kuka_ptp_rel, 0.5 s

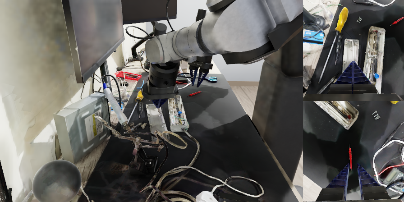R joints 8 -51 15 -132 -42 80 -99, 223 -259 45, 19 19 -96, 71 -71 1, 28. L joints -59 39 -70 -87 69 44 107, 381 -20 43, 13 -53 -84, -97 -24 0, 3. Camera 337 750 406, 8 -91 -41, -100 -9 -1

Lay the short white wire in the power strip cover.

R: PTP_REL {A1 -0.53, A2 0.40, A3 0.95, A4 -0.46, A5 0.86, A6 0.82, A7 0.49}
R: GRIP(28.0)
L: PTP_REL {A1 0.75, A2 -2.55, A3 0.45, A4 5.26, A5 3.57, A6 -0.41, A7 8.59}
L: GRIP(0.0)
